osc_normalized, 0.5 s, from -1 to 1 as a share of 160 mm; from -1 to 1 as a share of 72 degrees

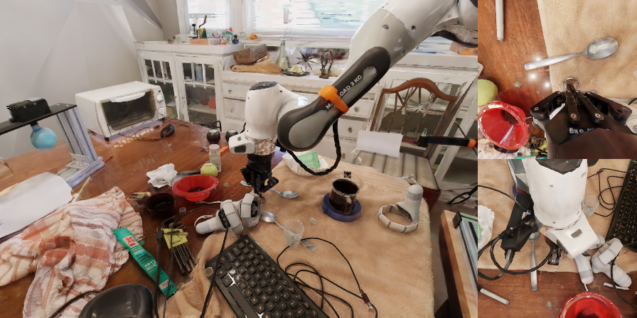R 631 19 31, 0 1 -100, -98 17 0, 1. Camera 381 537 512, 45 -73 -52, -85 -52 -1

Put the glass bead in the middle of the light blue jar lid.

[-0.001, -0.003, -0.001, 0.000, 0.000, 0.000, 1.00]
